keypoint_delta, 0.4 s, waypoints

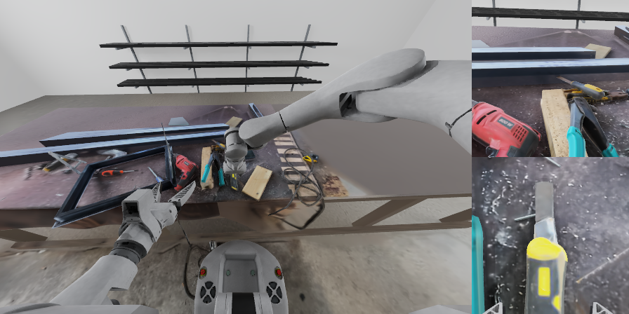R -11 578 450, -3 94 34, 100 0 9, 57. L -225 426 284, 1 36 93, 100 -4 0, 119. Base. Camera 653, 0 70 71, 100 0 0

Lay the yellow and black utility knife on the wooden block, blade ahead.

R500515510496500500504500500 L500500500 B500500500
